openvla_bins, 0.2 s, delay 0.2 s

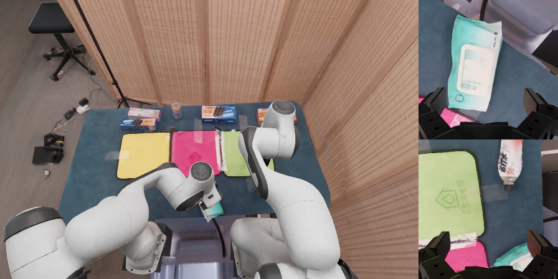R 223 68 979, -1 51 86, -7 86 -51, 85. L -29 253 1025, -1 46 89, -83 49 -27, 85. Camera 1189, 1 -48 -88

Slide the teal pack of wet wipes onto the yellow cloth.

128 128 128 128 128 128 255 133 132 129 129 130 131 255
